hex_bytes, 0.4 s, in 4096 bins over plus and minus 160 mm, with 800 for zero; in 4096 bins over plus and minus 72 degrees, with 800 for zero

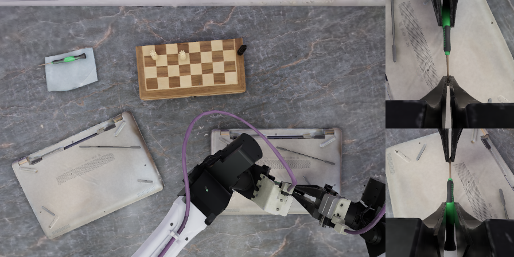R 243 666 -172, -89 31 33, 34 1 94, 12. L 166 665 -144, 77 57 -28, -35 1 -93, 3. Camera 739, 0 100 -3, 100 0 0

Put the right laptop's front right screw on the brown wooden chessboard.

7F48977F57B27F9803FFF7165185EF9707C16C3FCE
